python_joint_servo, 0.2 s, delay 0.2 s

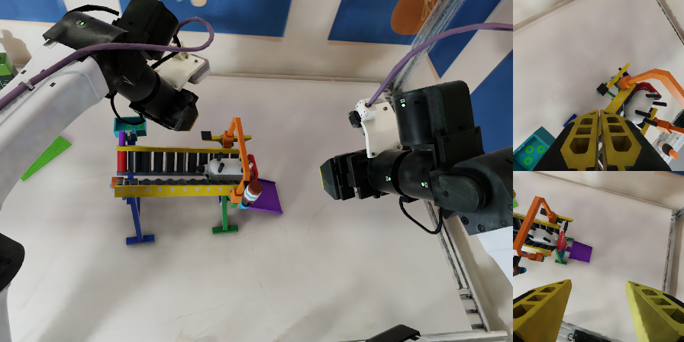R joints 17 65 77 -65 2 1, 275 -229 267, 58 14 -80, 27 -96 2, 70. L joints -29 117 122 -68 13 4, 411 36 215, 27 -41 -87, -60 -78 18, 0. Camera -1 -2 699, 53 -14 -84, -8 -99 12
right.servo_j([0.304, 1.133, 1.351, -1.133, 0.033, 0.012])
right.gripper.move(0.070)
left.servo_j([-0.502, 2.045, 2.137, -1.191, 0.235, 0.064])
left.gripper.move(0.000)

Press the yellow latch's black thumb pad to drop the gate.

right.servo_j([0.236, 1.059, 1.213, -1.019, -0.057, -0.069])
left.servo_j([-0.551, 2.155, 2.256, -1.211, 0.163, -0.021])
